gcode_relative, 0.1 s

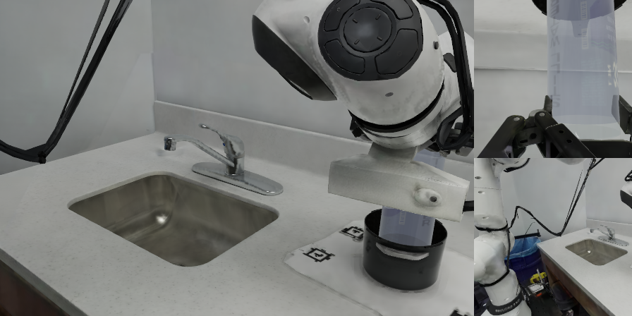R 641 -313 350, 88 7 -48, -8 100 1, 64. Camera 41 -448 530, 76 56 -33, 59 -81 0

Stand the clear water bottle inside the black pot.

G91 G1 X0.2 Y0.1 Z-2.9 A0.0 B0.0 C0.0 S24.6
